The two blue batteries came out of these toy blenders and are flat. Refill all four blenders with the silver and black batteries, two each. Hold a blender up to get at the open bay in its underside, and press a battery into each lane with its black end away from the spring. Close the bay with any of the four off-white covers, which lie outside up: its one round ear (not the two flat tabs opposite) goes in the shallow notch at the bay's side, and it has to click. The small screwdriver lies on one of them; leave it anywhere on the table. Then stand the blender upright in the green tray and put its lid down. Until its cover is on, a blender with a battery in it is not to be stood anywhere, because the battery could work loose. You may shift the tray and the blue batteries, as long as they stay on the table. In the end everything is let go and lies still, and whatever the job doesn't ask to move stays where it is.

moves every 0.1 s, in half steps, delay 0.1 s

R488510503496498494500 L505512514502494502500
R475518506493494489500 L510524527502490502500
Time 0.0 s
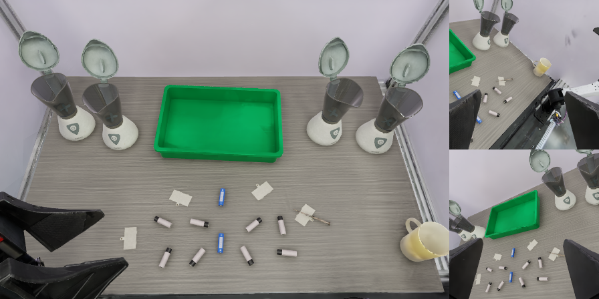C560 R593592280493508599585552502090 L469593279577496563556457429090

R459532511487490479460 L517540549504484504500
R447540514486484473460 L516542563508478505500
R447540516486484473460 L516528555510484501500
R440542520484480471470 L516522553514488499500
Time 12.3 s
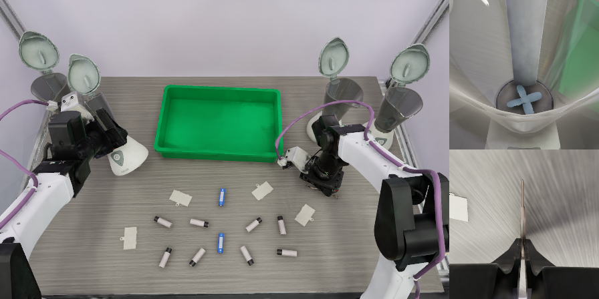C560 R574705340496600499538503593005 L430675364500557582587460527061

R501496510 L551476429469490460490
R502498502 L557476430469494458490
L563476428469496456490
L567476427469498456490
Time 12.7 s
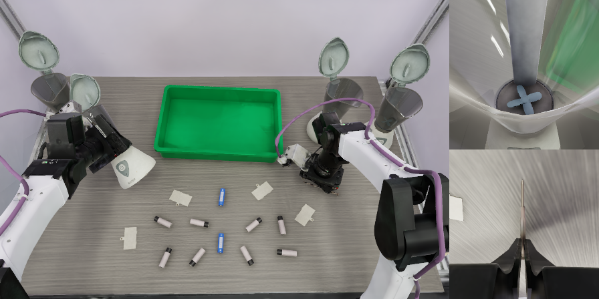C560 R574704341495600500537502593005 L436674354507569572578451540061

L571476427467498454490
L573472427467500454490
L573470427465500453490
L571466425463502453490
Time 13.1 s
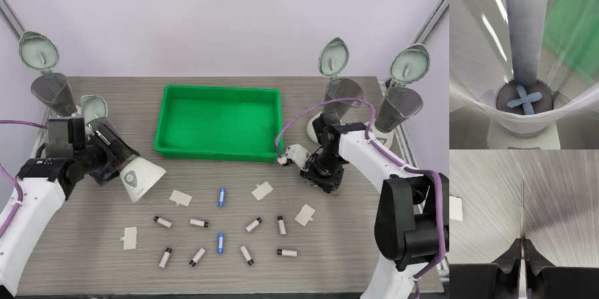C560 R574704341495600500537502593005 L444673344519578559567445550061

L572464423463502453490
L570460419461502455490
L570458415459502455490
L568452411457502455490
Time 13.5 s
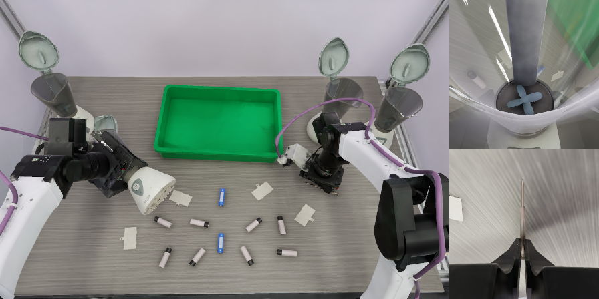C560 R574704341495600500537502593005 L452669334533583545557445561061

L567450408457500455490
L563446406455500457490
L563444404453500457490
L561440404451500456490
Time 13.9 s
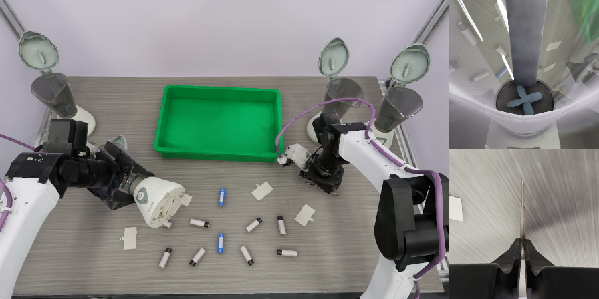C560 R574704341495600500537502593005 L458664324545584530547449572061

L559440404449500456490
L546452423458502463490
L543452429460502465490
L541454435464502467490
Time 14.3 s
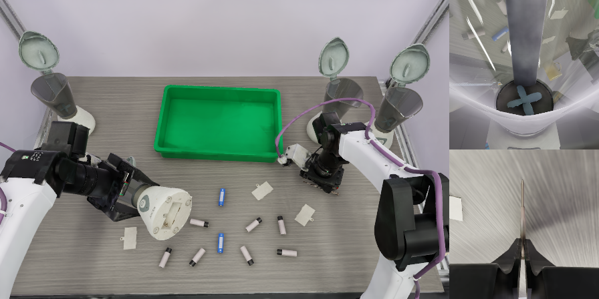C560 R574704341495600500537502593005 L463659315555582516540457581061

L539452437464502467490
L534458446470502472490
L532458450472502474490
L531460456476502474490
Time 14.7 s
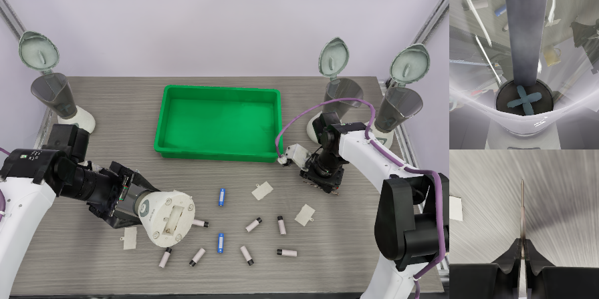C560 R574704341495600500537502593005 L466656310561579508537463586061

L531460458476502474490
L529462460478500474490
L527462460478500476490
L527462462478500476490
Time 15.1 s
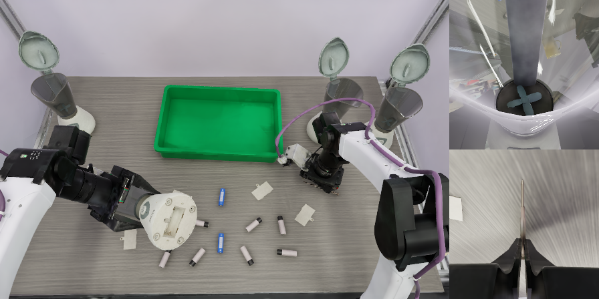C560 R574704341495600500537502593005 L467654307564577504534467588061

L527462460478502476490
L524464466479502479490
L522468469483502481490
L520470475485502481490
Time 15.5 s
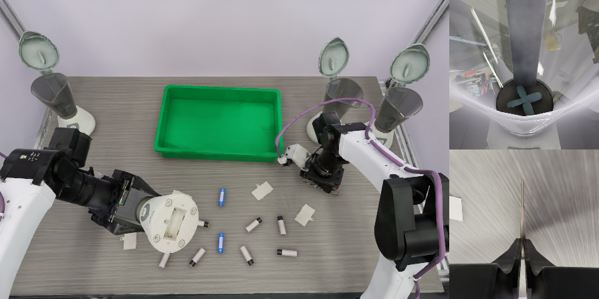C560 R574704341495600500537502593005 L468653305566575500533470589061

L520472477487502483490
L518472479487502483490
L518474479489502483490
L515476481489502485490
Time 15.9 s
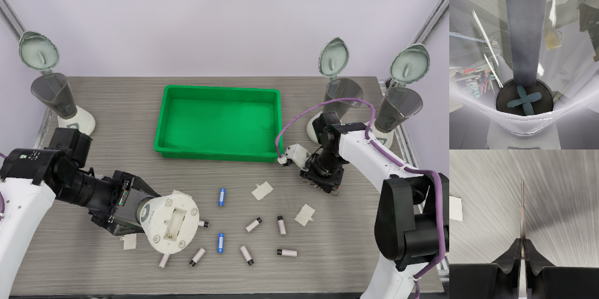C560 R574704341495600500537502593005 L469651304568573499533471590061

L513482487493500487490
L509488491495500492490
L504492496
hold
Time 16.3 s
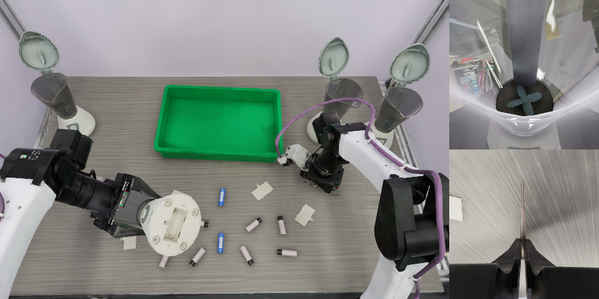C560 R574704341495600500537502593005 L471649302572570496532473591061

hold
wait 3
R500508502
R500514502
R500518502
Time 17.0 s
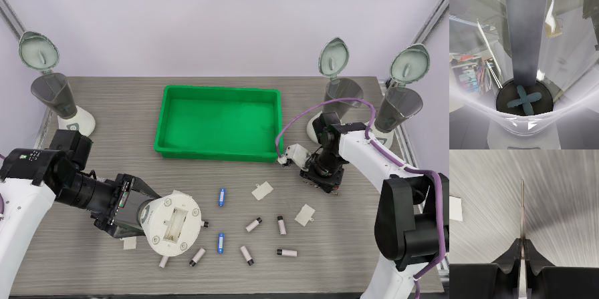C560 R574704342495600500537501593005 L471649302572569496532473591061

R500522498
R500522494
R501524490
R503522486494500498496
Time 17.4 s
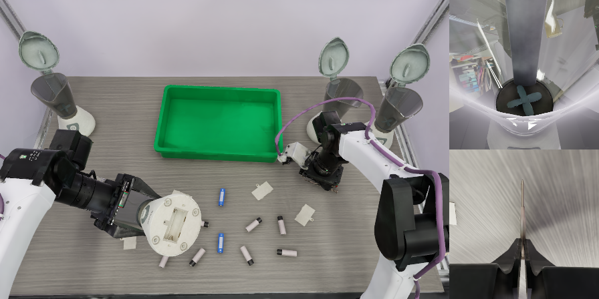C560 R574704344495600503537499593005 L471649302572569496532473591061

R503522484492500497496
R503524482492500497514
R501522482492500499514
R501522482492500499512
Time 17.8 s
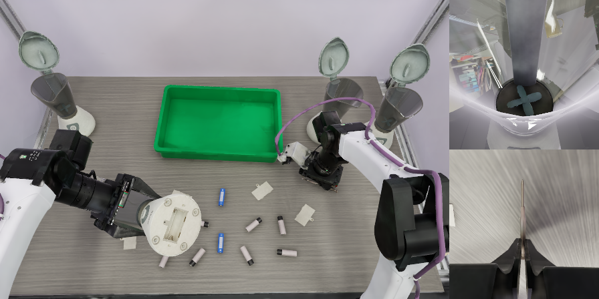C560 R574705343495600503537499593016 L471649302572569496532473591061

R501516488494500500500
R500512494
R500510498
R500508498
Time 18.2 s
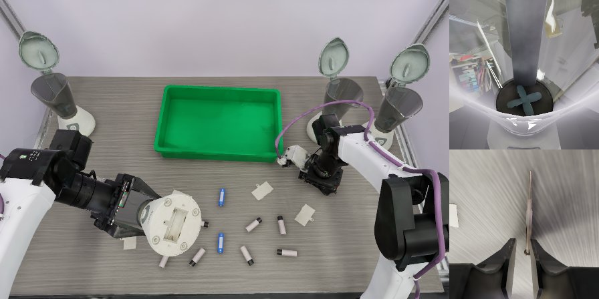C560 R574706342495600501537501593017 L471649302572569496532473591061

R500492498
R500474498
R494456498498504500500
R490442497500510500500
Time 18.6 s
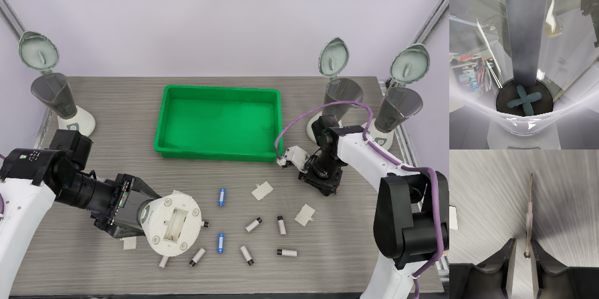C560 R575707341495600499538502593017 L471649302572569496532473591061

R476436496500524498507
R465436489500536498507
R451442483500544498509
R442446476500548498505
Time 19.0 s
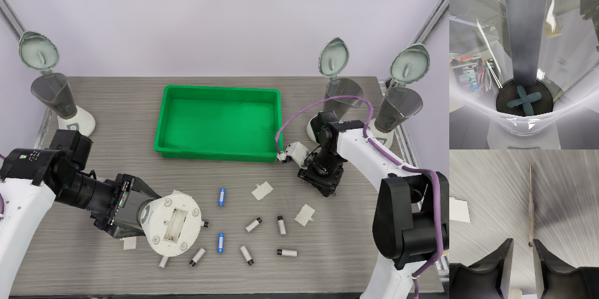C560 R572703339497600497550504587024 L471649302572569496532473591061

R440446476500552496500
R438444476502554496500
R435442477504554496500
R436446475504554496500
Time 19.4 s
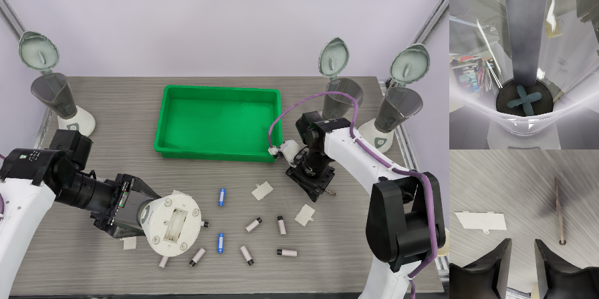C560 R563700335499600494568505573027 L471649302572570496532473591061

R436448473504554496500
R434448473506556496500
R436448473506556496500
R436448473506556496500
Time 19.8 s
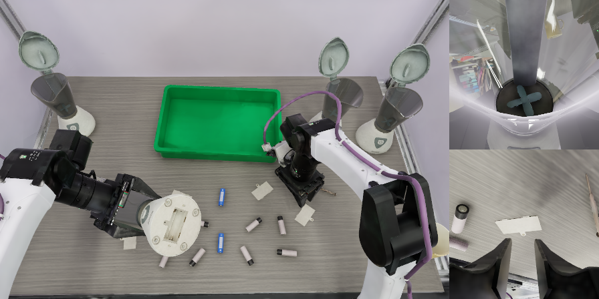C560 R554699329501600492584504555027 L471649302572570496532473591061

R441448478508554497500
R447450480508550497500
R457452485508542499500
R467460492508534501500
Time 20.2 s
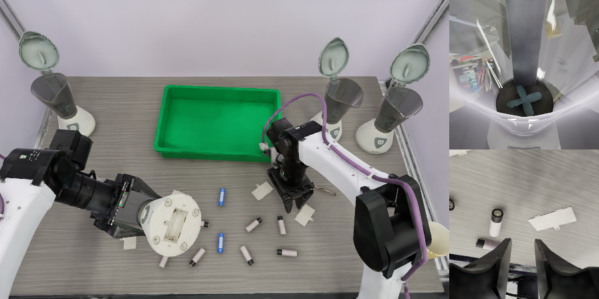C560 R547698325503599490594501534027 L471649302572570496532473591061

R472466496510526501500
R476472498510522503500
R476476498510516503500
R478480496510514503500
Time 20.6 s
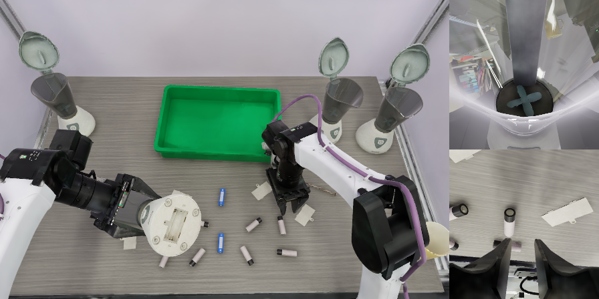C560 R545697323503599490597499523027 L471649302572570496532473591061

R478484496510512503500
R480486495508512503500
R484484497508508503500
R488480499508504503500
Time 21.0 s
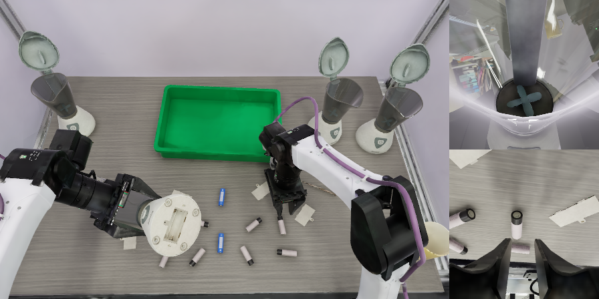C560 R543698323503599490599499517027 L471649302572570496532473591061

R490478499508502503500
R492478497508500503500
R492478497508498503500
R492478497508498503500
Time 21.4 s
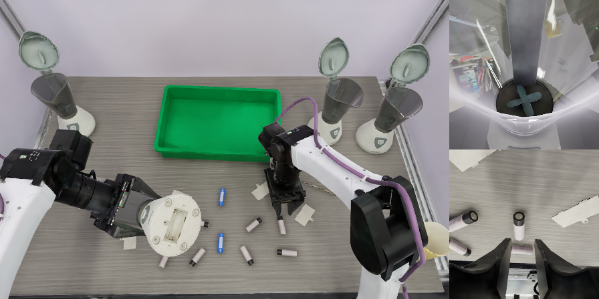C560 R543699322503600491599499515027 L471649302572570496532473591061

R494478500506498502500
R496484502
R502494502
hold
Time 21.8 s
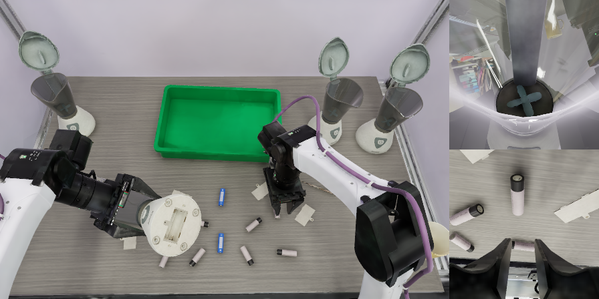C560 R541696322501600494599500516027 L471649302572570496532473591061

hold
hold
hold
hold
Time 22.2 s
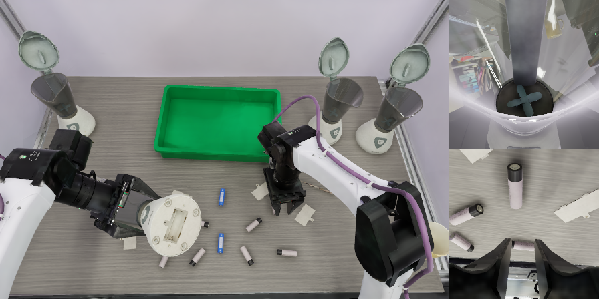C560 R542696322502600494599500516027 L471649302572570496532473591061

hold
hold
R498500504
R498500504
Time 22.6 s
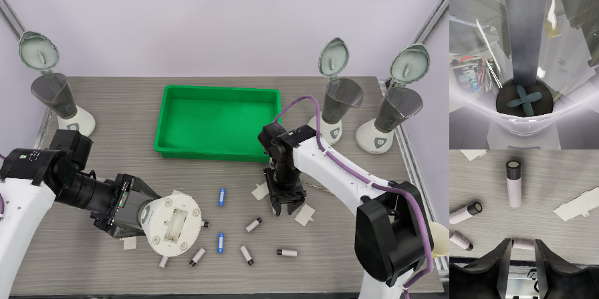C560 R542696322502600493599499516027 L471649302572570496532473591061

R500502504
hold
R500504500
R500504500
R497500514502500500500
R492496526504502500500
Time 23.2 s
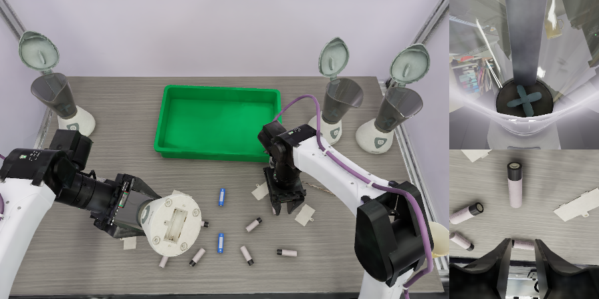C560 R542695323502600494599499516027 L471649302572570496532473591061

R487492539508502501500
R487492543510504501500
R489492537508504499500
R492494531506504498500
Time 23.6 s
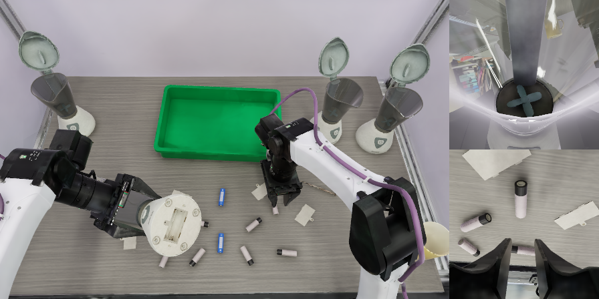C560 R539694329501600499599500516027 L471649302572570496532473591061

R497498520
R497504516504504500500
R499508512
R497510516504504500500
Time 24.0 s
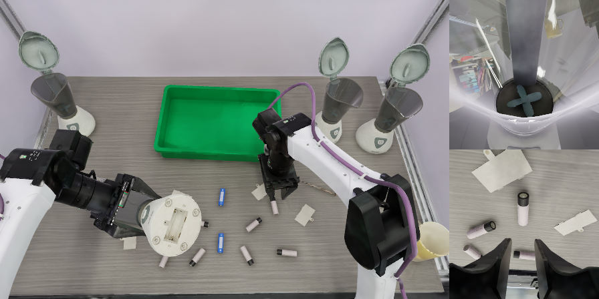C560 R538694332501600500599499515027 L471649302572570496532473591061

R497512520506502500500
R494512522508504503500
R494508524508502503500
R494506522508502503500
